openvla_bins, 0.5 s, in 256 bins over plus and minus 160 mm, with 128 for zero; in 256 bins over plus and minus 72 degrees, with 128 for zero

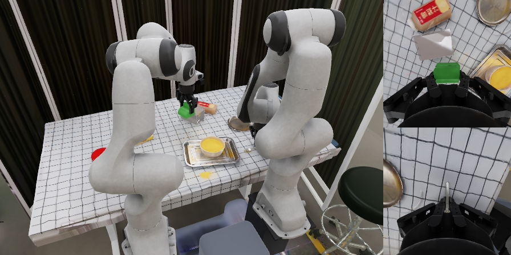R 322 81 1316, 0 79 62, 51 53 -67, 8. L -24 -96 1378, 0 79 61, 69 44 -57, 58. Camera 889, 0 -79 -61

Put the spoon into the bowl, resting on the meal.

128 112 116 128 128 128 0 128 128 128 128 128 128 54
